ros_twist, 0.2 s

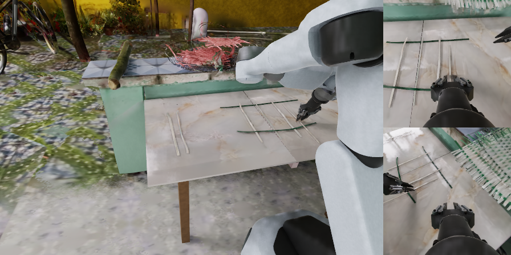R 506 -309 71, 23 36 -91, 83 -55 -1, 27. L 384 -114 19, 38 -3 -92, -6 -100 1, 23. Camera -363 597 655, 77 -18 -61, -23 -97 0

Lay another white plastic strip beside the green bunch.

right_twist: {linear: {x: 0.000, y: 0.000, z: 0.000}, angular: {x: 0.00, y: 0.00, z: 0.00}}
right_gripper: {position: 0.028}
left_twist: {linear: {x: 0.006, y: 0.004, z: 0.023}, angular: {x: 0.00, y: -0.02, z: -0.01}}
left_gripper: {position: 0.028}
